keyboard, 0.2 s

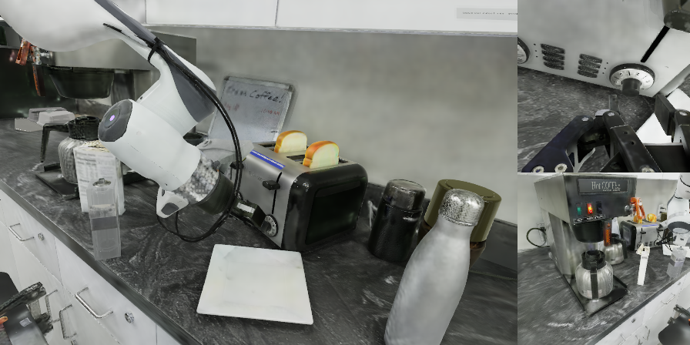R 26 314 535, 64 65 41, 68 -23 -69, 40. Camera 382, 4 35 94, 99 -10 0

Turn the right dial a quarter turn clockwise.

> a2 r1 w1 x1
